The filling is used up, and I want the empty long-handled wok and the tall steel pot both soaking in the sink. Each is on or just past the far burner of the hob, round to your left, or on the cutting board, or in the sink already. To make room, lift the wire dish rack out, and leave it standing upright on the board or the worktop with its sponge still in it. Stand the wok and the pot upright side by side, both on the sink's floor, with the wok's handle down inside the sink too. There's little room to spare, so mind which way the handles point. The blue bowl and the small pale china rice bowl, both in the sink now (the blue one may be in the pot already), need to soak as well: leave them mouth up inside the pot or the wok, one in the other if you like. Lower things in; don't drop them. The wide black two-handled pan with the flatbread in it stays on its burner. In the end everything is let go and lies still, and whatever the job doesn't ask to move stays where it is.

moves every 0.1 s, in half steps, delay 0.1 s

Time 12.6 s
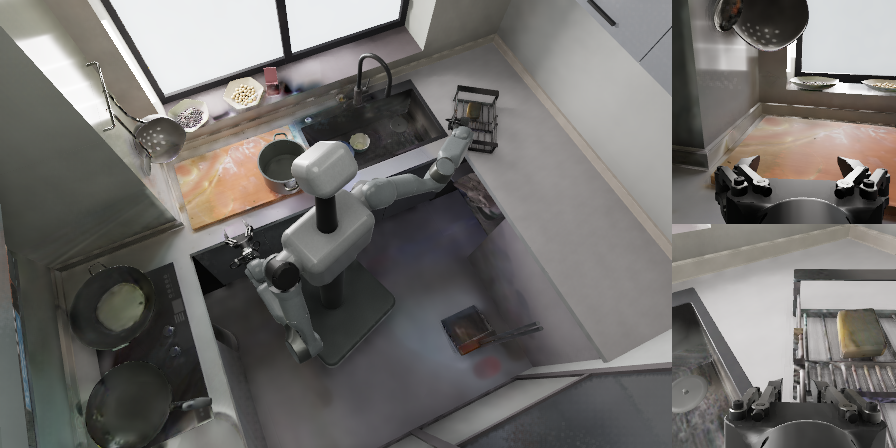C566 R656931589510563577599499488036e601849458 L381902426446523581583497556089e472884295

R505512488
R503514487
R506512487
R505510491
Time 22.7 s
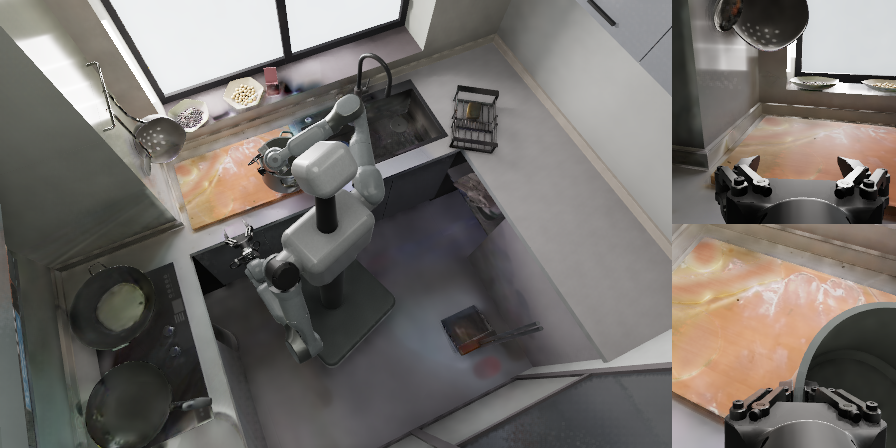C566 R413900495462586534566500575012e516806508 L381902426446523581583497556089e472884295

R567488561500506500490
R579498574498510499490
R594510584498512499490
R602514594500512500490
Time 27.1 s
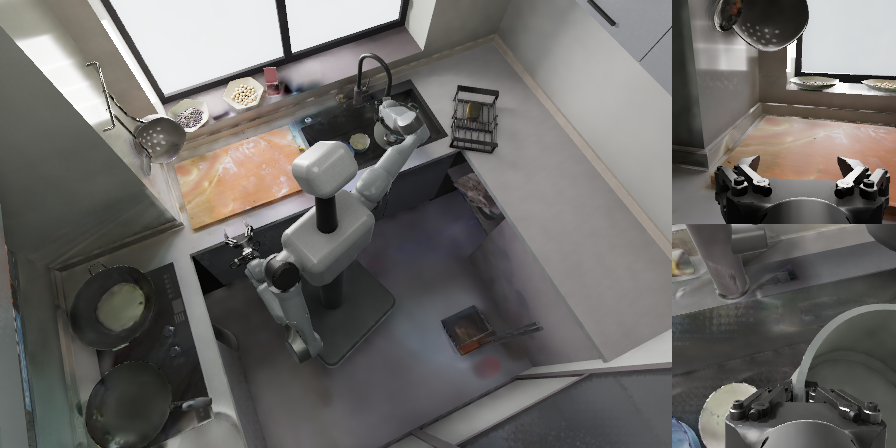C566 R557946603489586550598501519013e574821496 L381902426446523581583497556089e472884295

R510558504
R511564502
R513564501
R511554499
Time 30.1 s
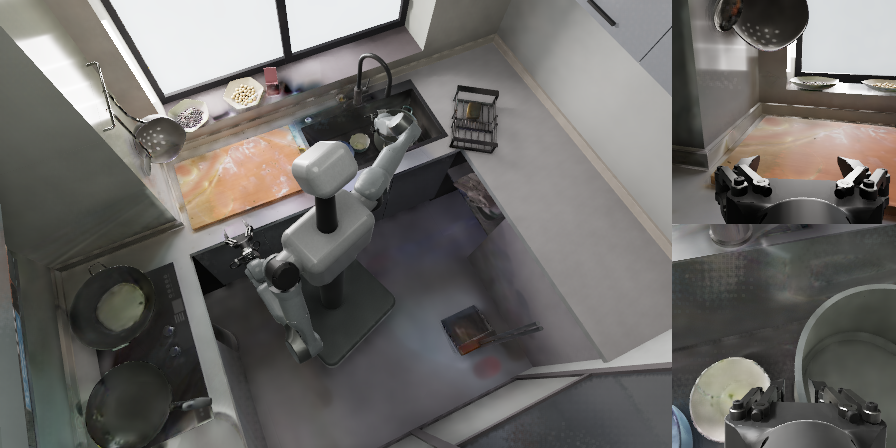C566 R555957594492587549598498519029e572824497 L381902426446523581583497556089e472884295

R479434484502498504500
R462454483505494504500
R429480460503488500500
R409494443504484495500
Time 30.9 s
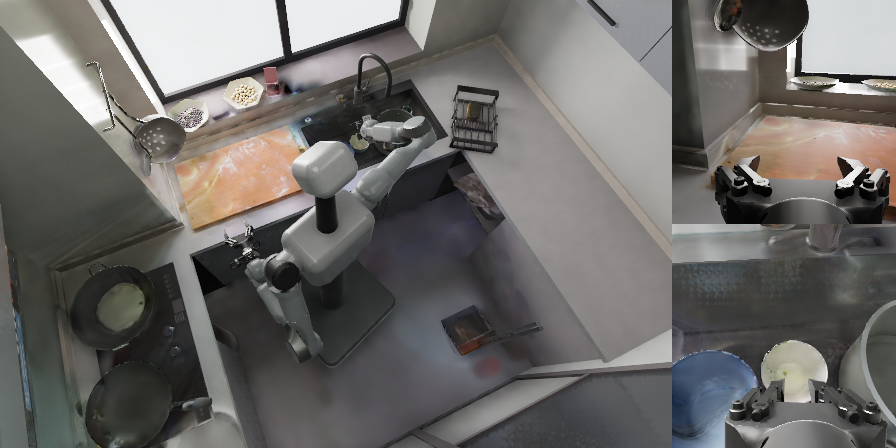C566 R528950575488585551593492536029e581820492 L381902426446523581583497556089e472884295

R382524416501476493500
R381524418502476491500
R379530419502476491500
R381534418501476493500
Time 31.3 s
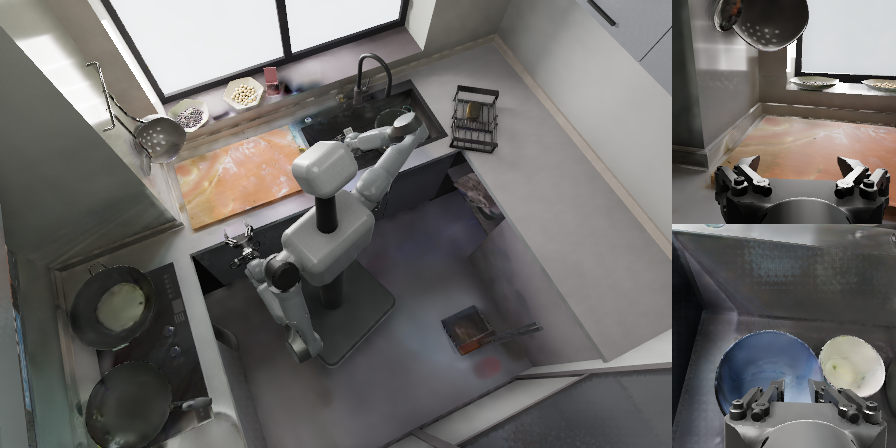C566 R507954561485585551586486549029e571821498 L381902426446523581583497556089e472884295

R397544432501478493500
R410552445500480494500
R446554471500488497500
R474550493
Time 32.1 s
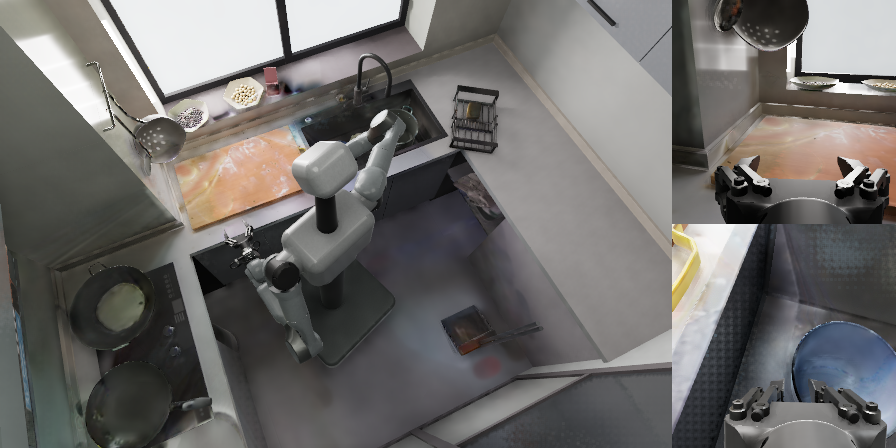C566 R490966551482585550579482559029e553827505 L381902426446523581583497556089e472884295

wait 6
R495514506
R491530513
R490548523
R487560531
R489554528
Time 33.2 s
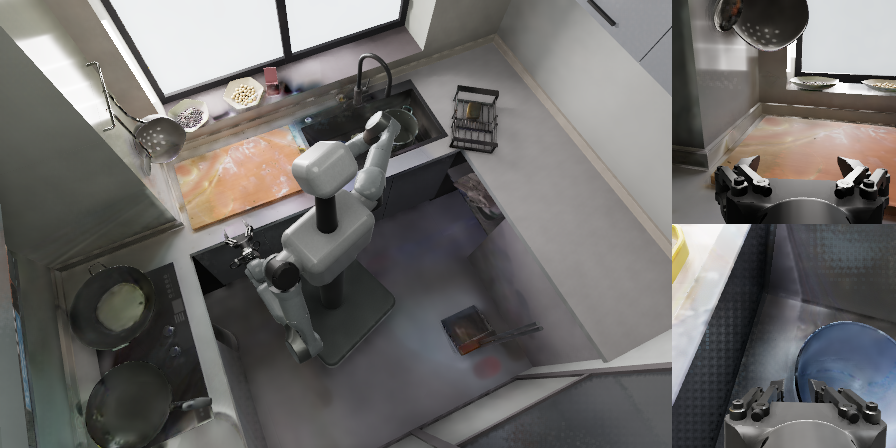C566 R488973555481585550579483559029e548830506 L381902426446523581583497556089e472884295

R490542521
R496522510500500497471
R500508503500500497471
R498500499500500500482
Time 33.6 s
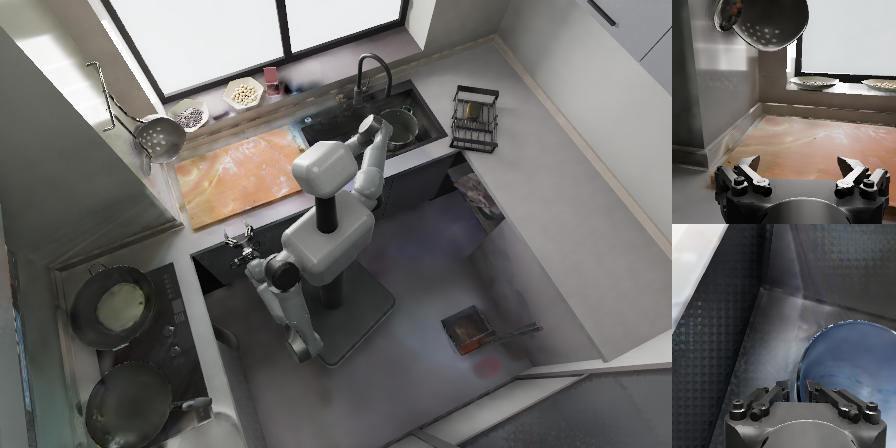C566 R486980558482585550579482559012e542835507 L381902426446523581583497556089e472884295

R500500500500500500494
R500500500500500500494
R501500498500500500494
R501488498
R500476500
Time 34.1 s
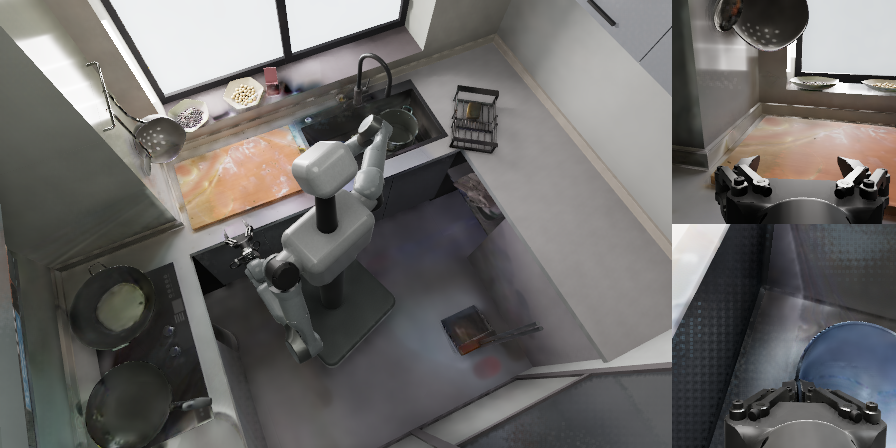C566 R486980558482585549579482559006e542835507 L381902426446523581583497556089e472884295

R500458506
R503446508
R502452507
R502462507
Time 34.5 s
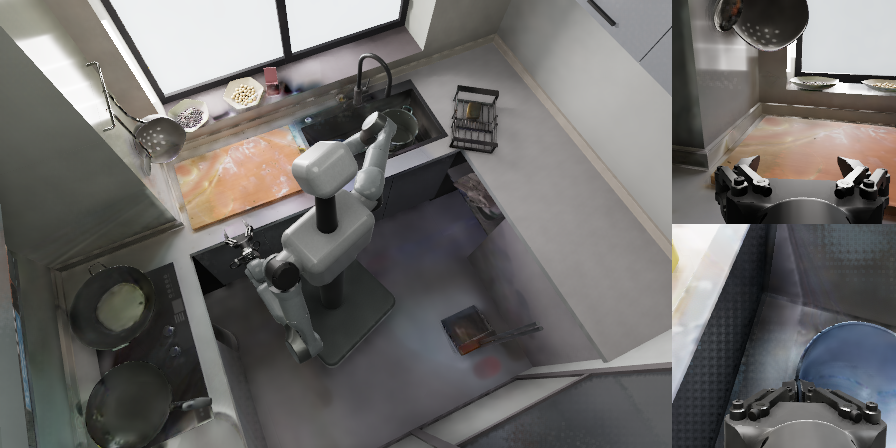C566 R486973557482585549579482559006e546831507 L381902426446523581583497556089e472884295

R503478505
R505490507
R505496504
R505496504
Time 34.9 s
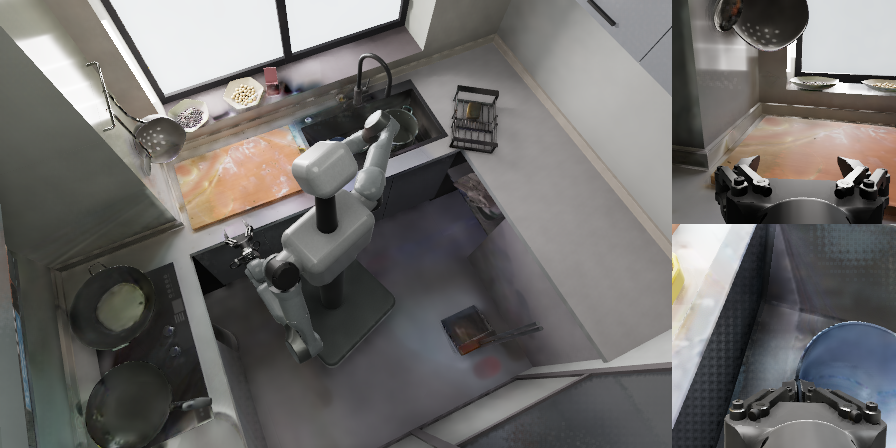C566 R486969558482585549579483559006e548829507 L381902426446523581583497556089e472884295

R503496505
R503498505
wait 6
R500482500
R500466500
R500436500
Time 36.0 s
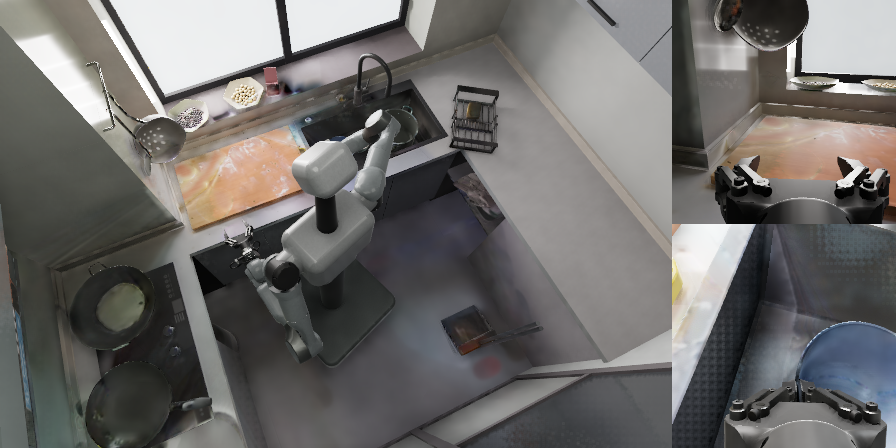C566 R486966558483585550579482559006e551826506 L381902426446523581583497556089e472884295

R500414500
R512390505
R523376507500504506494
R552382513499508510494
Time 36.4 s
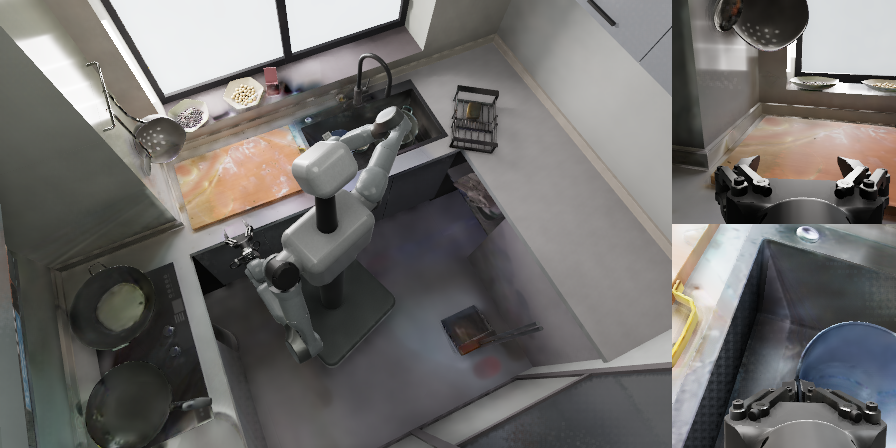C566 R490947558483586549579482559006e565820501 L381902426446523581583497556089e472884295

R575394517497510513494
R606424521495514515494
R621448523497514516494
R632470528497516516494
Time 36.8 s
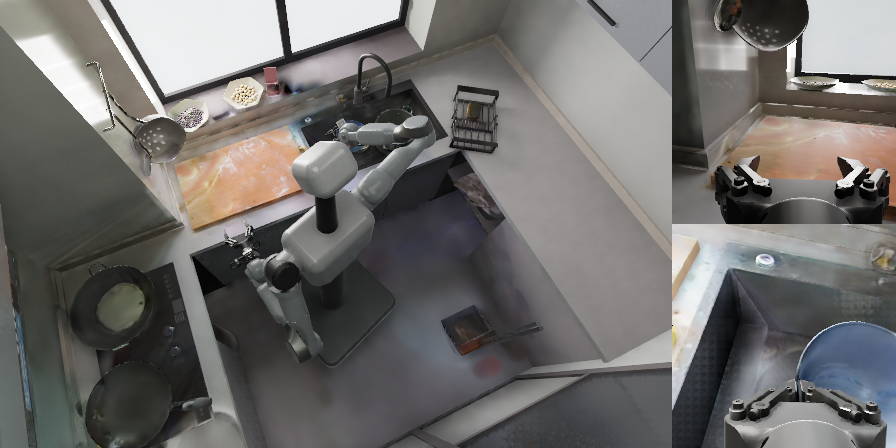C566 R505932560480586547582488556006e585819488 L381902426446523581583497556089e472884295

R634478532497516516494
R634480544497514513494
R631480553496514510494
R624480568499512507494
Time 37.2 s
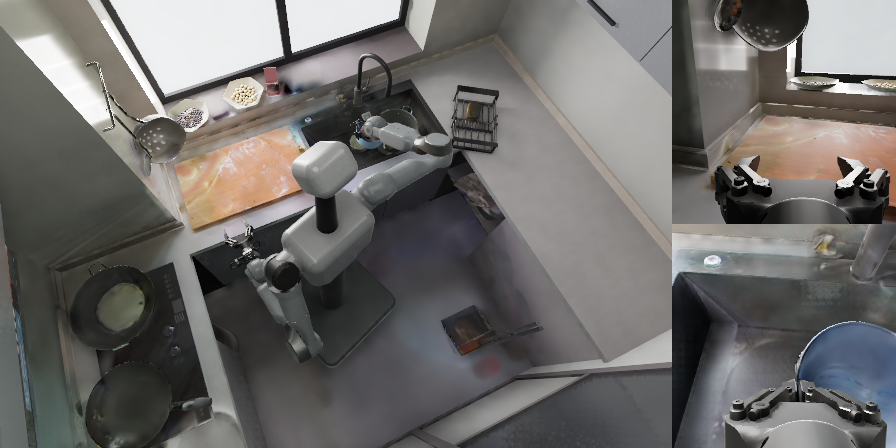C566 R530928567475585546587498550006e600823471 L381902426446523581583497556089e472884295

R617482575499510507494e505484494
R612486584499508504494e490476518
R609490592
R591512587500504500494
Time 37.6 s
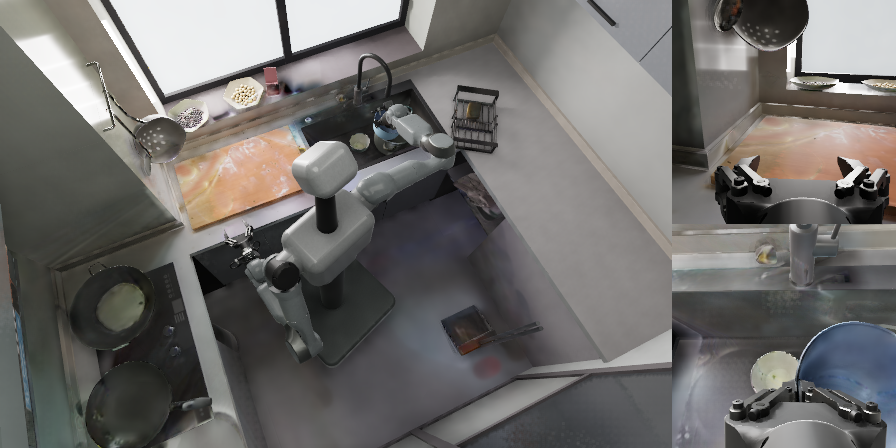C566 R553925581474585546589503545006e601822470 L381902426446523581583497556089e472884295

R581530584500504503494
R562570559
R547594546
R522622517495498496494
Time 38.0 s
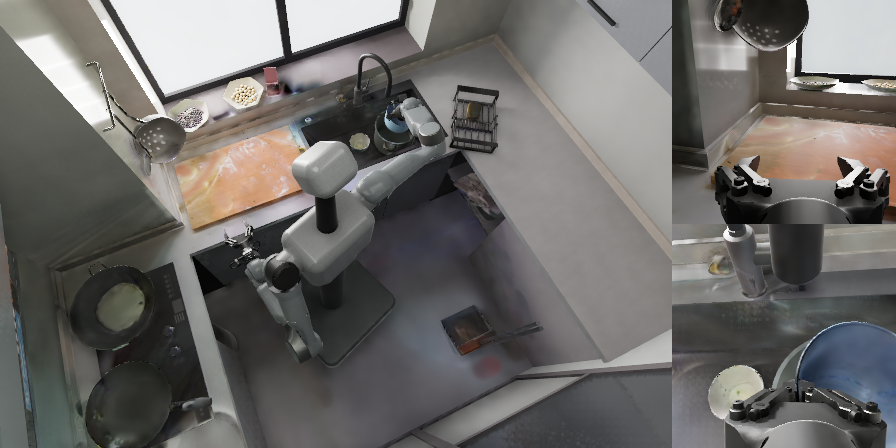C566 R567933597472583548590506543006e590821482 L381902426446523581583497556089e472884295

R511638502495498493494
R505640488495496490494
R502632486495494490494
R502606486494496495494
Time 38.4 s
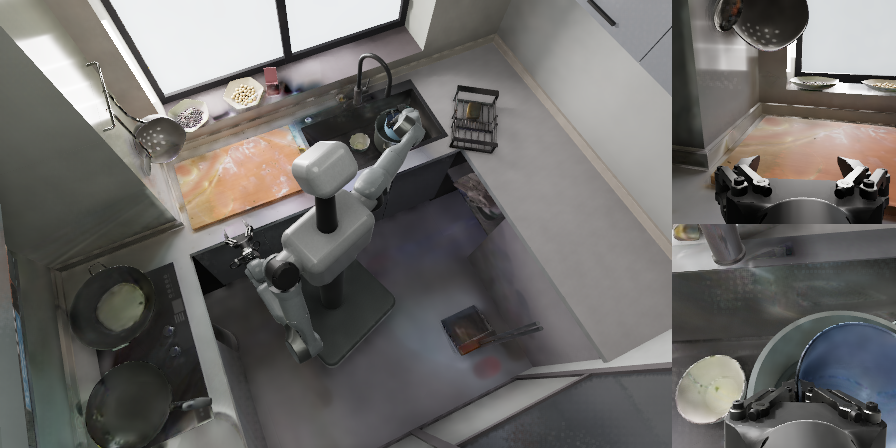C566 R569956600473583549591506542006e571828497 L381902426446523581583497556089e472884295

R501582487495496496494
R499556492
R499542492
R497522495500500500514
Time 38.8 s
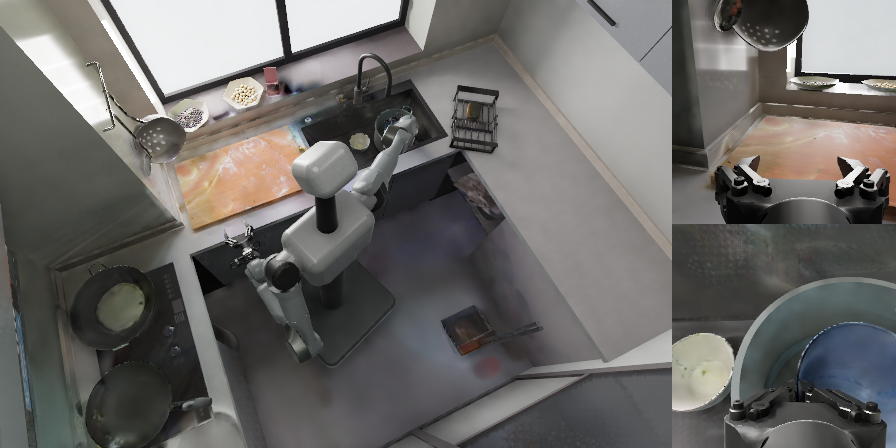C566 R570969599473584547590505543006e562842499 L381902426446523581583497556089e472884295

R497510495500500500514
R497502497500500500512
hold
hold
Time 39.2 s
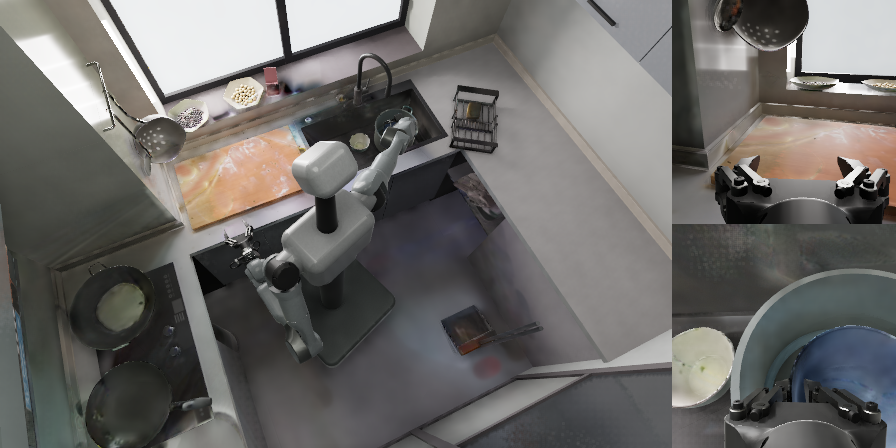C566 R569971598474585547590504543019e561844499 L381902426446523581583497556089e472884295

hold
hold
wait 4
R505484491
R510466482
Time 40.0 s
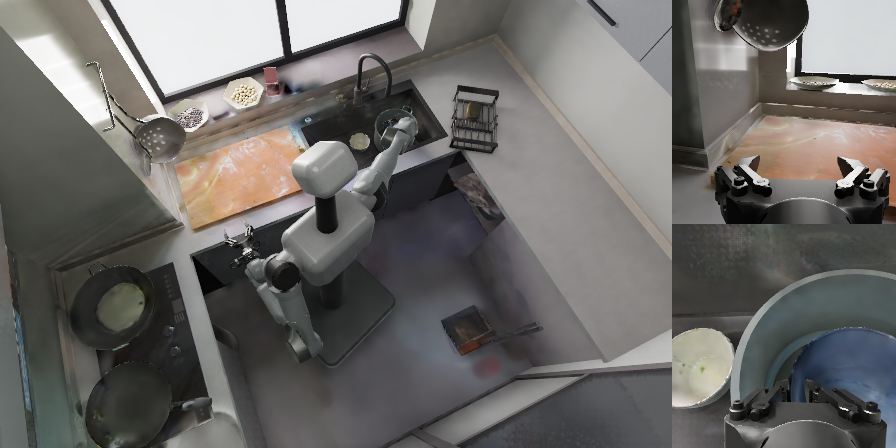C566 R569971598474585546590504544019e563842498 L381902426446523581583497556089e472884295

R514430478
R517402478
R505392491503504505500
R493396505505504507500
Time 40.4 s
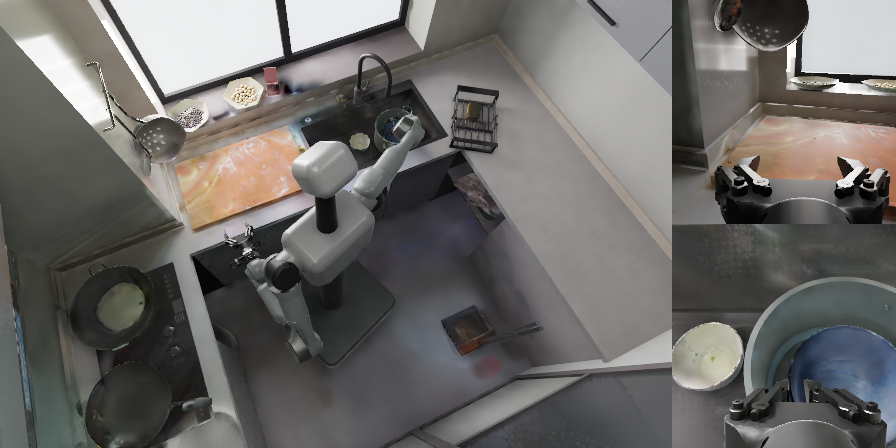C566 R573959592475586545589502545019e574826496 L381902426446523581583497556089e472884295

R457426500506500502500
R431452493507498498500
R393490476505494494500
R379514469509494489500
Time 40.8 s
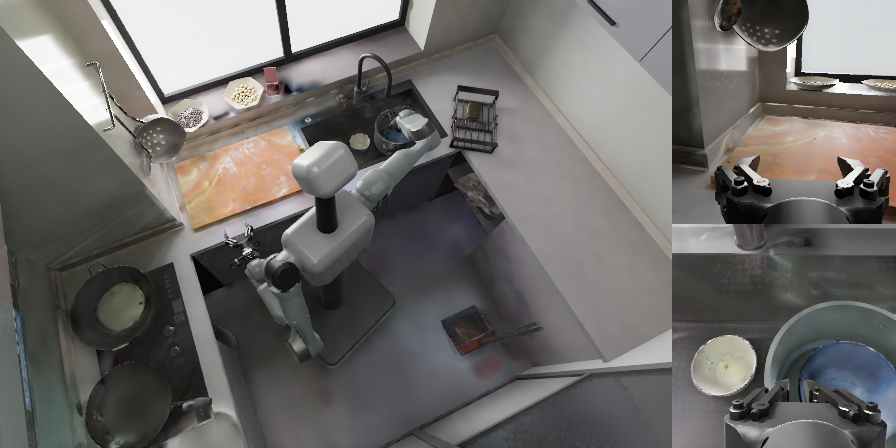C566 R564948590479585548589496545019e586820488 L381902426446523581583497556089e472884295

R367536458506490487500
R364544456505488485500
R368556457503488484506
R371562454503488484506
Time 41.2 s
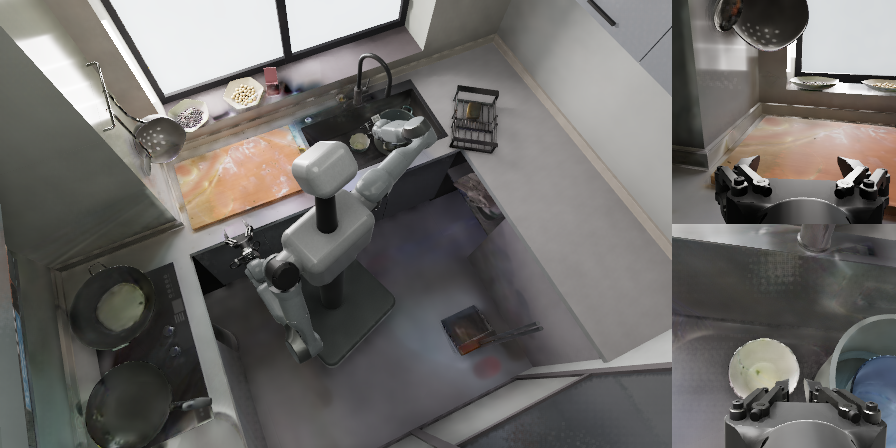C566 R540955583486584552586484548021e579821493 L381902426446523581583497556089e472884295

R387568463503490484505
R400576469501490487500
R440568487499492492500
R470558501501494496500
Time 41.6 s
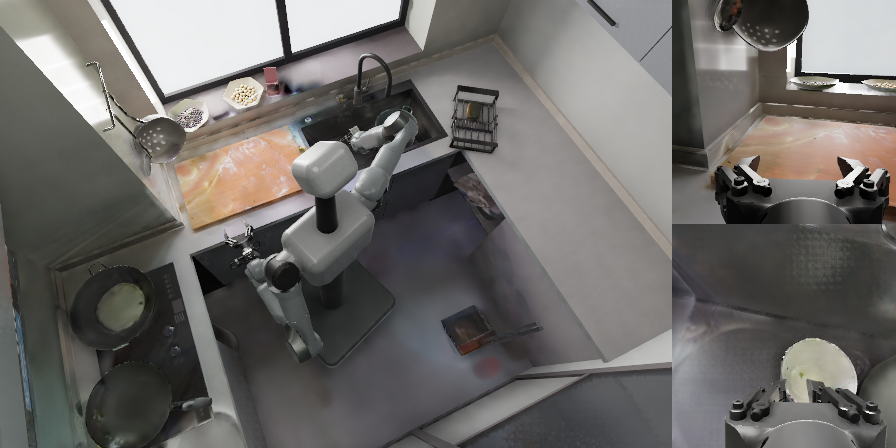C566 R524966579490584554582476551025e564825501 L381902426446523581583497556089e472884295

R493532505
R494514498
R494502500
R495500503
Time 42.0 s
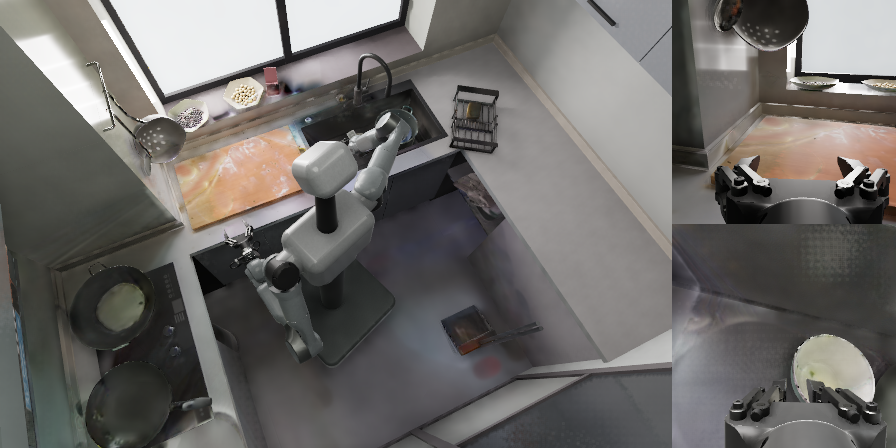C566 R523972579491584554581475553025e558828504 L381902426446523581583497556089e472884295

R493500502
R496500499
hold
hold
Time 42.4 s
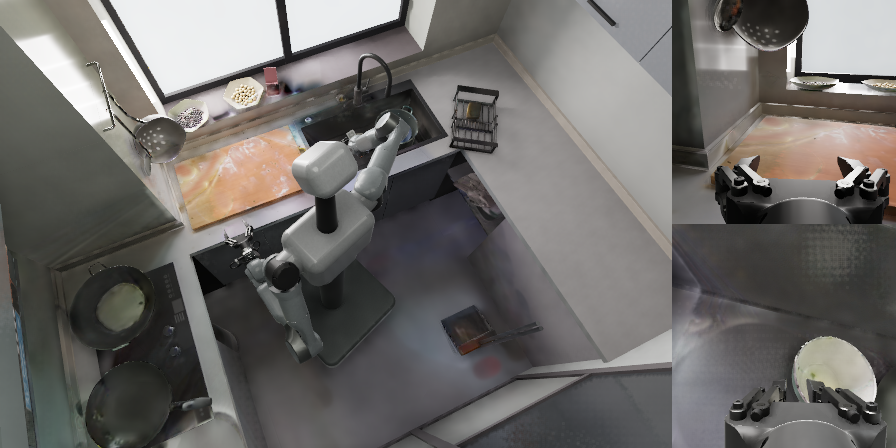C566 R522972579491584554581475553025e557829504 L381902426446523581583497556089e472884295

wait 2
R496512507
R494524513
R490540523
R489552528
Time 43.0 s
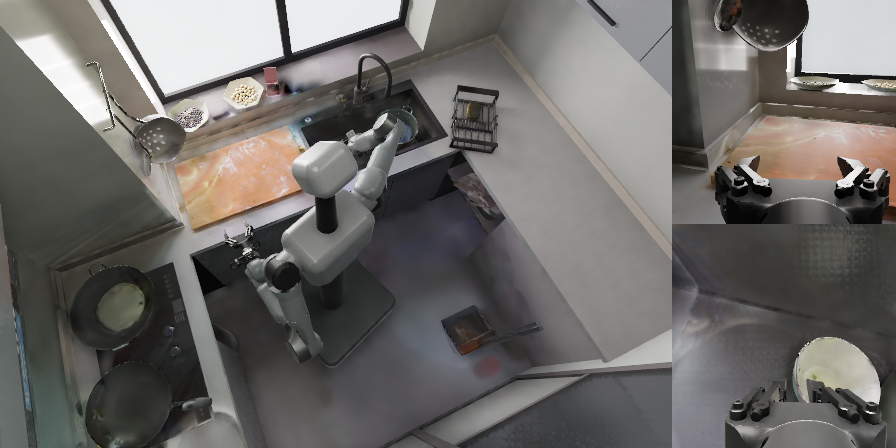C566 R521976582491584554582475552025e554832504 L381902426446523581583497556089e472884295

R492546525
R494536519
R496520510498500499475
R497508503498500499475
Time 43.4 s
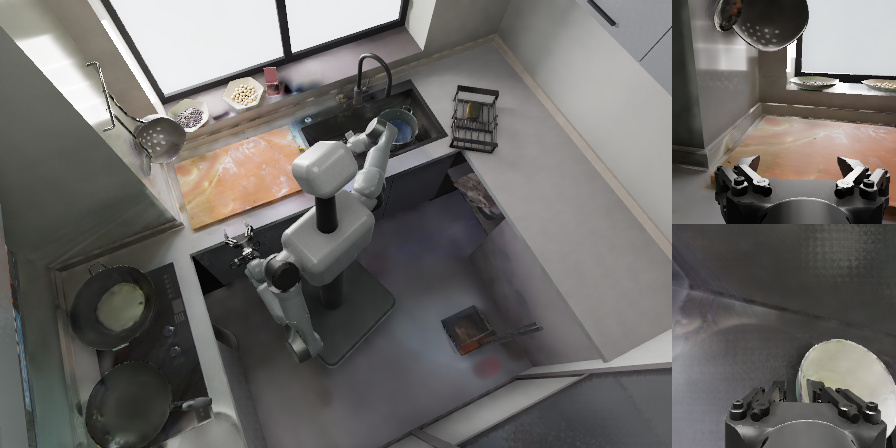C566 R520983586491584554581475552015e547838505 L381902426446523581583497556089e472884295

R497502500500500500485
hold
hold
hold
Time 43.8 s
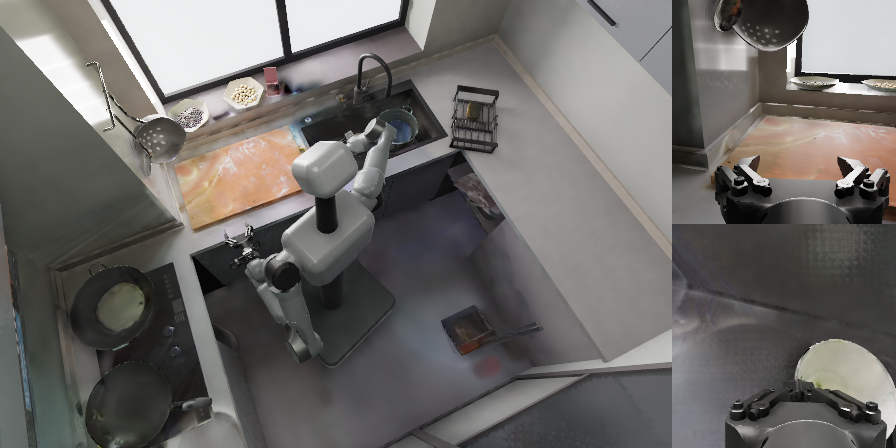C566 R520983586491584554581475552005e547838505 L381902426446523581583497556089e472884295

R498488499
R498476499
R502458504
R509444511
R508448509
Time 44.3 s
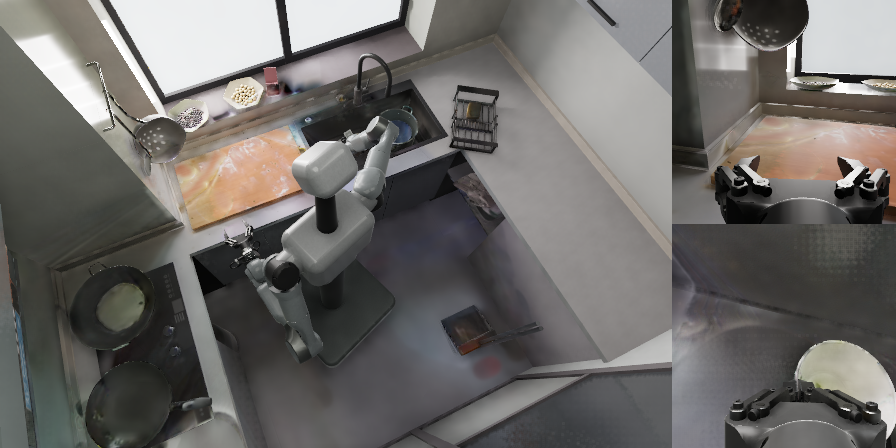C566 R519979584491584553581475553005e549835505 L381902426446523581583497556089e472884295

R508456509
R505476507
R506488508
R506494505
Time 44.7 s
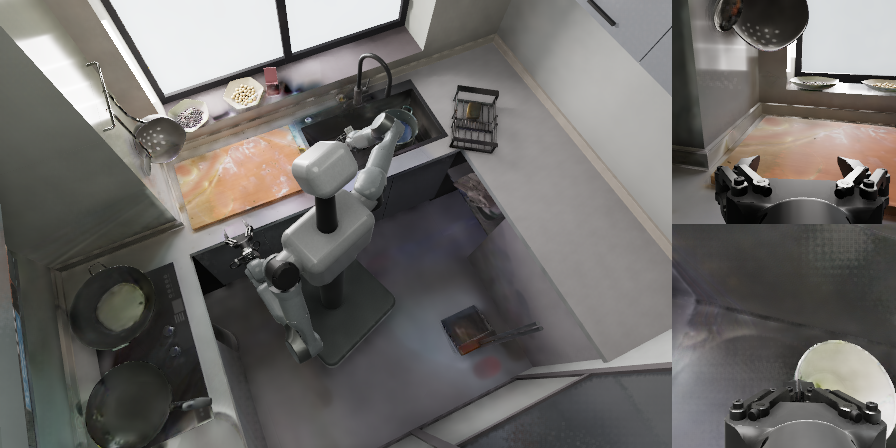C566 R519973585491584553581475553005e553831505 L381902426446523581583497556089e472884295

R506494505
R506496505
R505496507
R505496504
R505496504
hold
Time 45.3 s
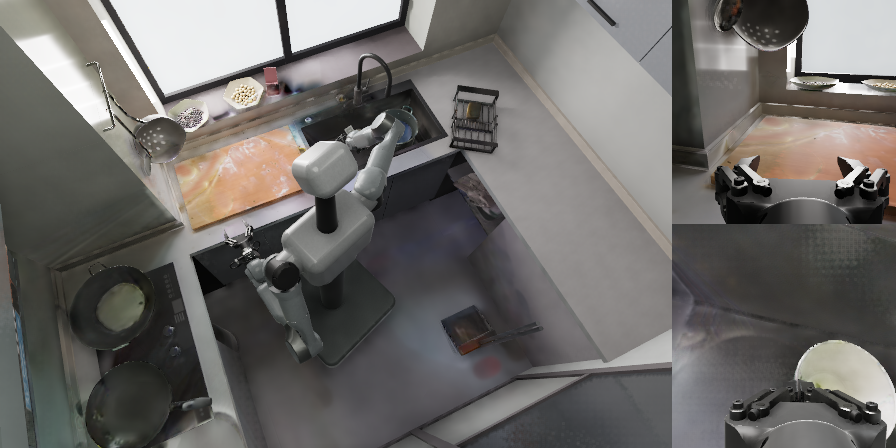C566 R520972586491584554581475552005e554830505 L381902426446523581583497556089e472884295

hold
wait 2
R497484500
R498468499
R500438503
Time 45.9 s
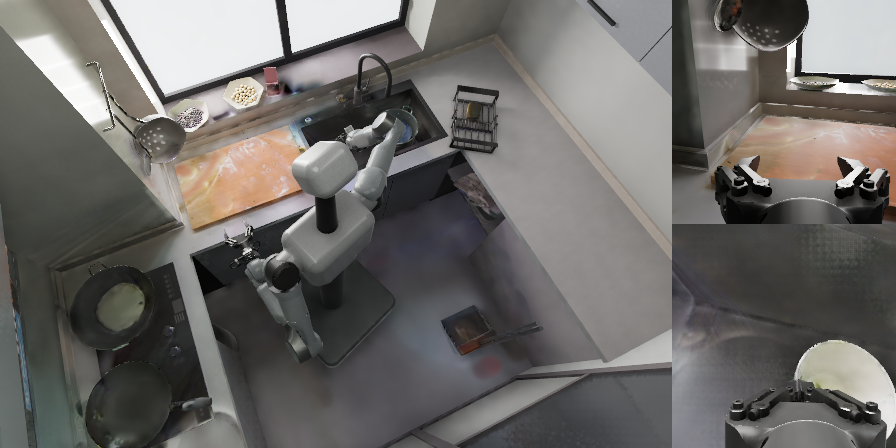C566 R519970585491584554581475553005e557828504 L381902426446523581583497556089e472884295

R503418503
R506392508
R511376509502504504496
R533384520502508507496
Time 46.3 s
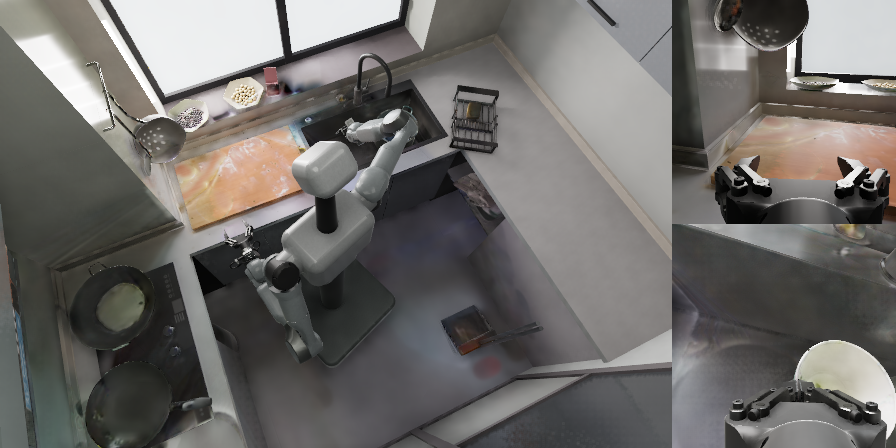C566 R521954585492585553580474553005e566821500 L381902426446523581583497556089e472884295

R549398526502510510496
R583432532499516510496
R603458537499518510496
R623490541501518508496
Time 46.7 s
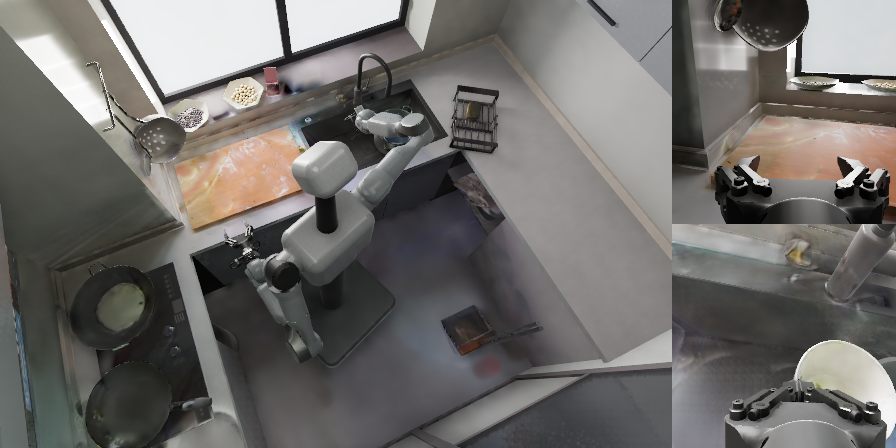C566 R533938589492585553585479548005e581818492 L381902426446523581583497556089e472884295

R626510541499520510496
R630524539499520507496
R632532538499520504496
R620550533497516503496
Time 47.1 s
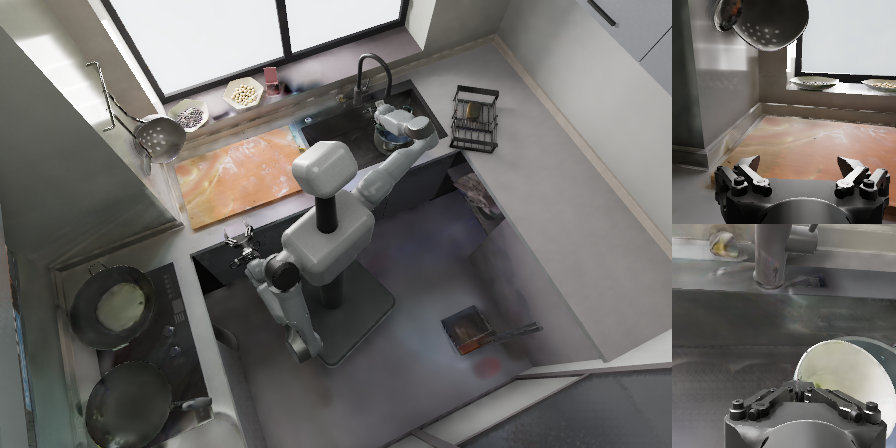C566 R560941598493584553593486534005e583820490 L381902426446523581583497556089e472884295

R604564530497514503496
R571590519498508499496
R546610511498502496496
R518620494497498495496
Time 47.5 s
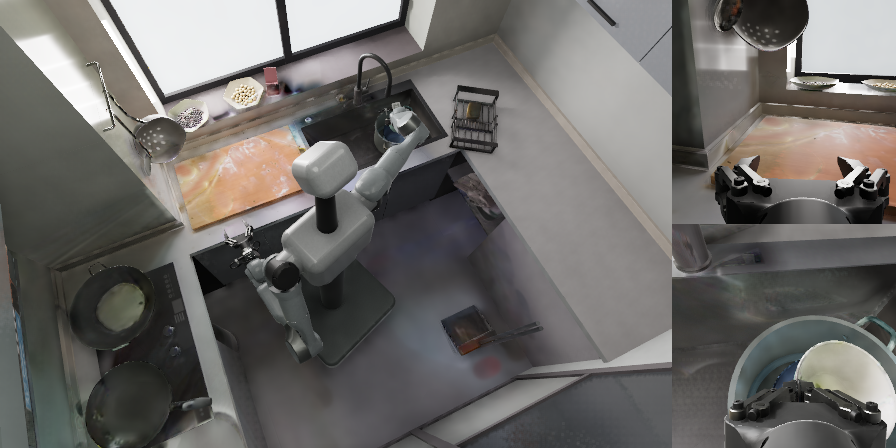C566 R574956603493584554596491526004e572826497 L381902426446523581583497556089e472884295

R508616491497498495496
R499594489495496496496
R498574493498496496496
R501550496
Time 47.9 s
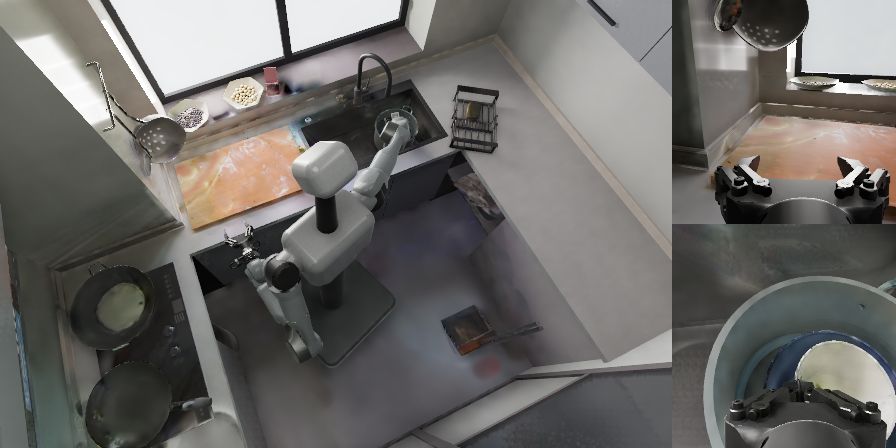C566 R576973603494584553596490527004e559841500 L381902426446523581583497556089e472884295

R500538494
R500520497498500499516
R498508499500500500516
R497502500500500500513
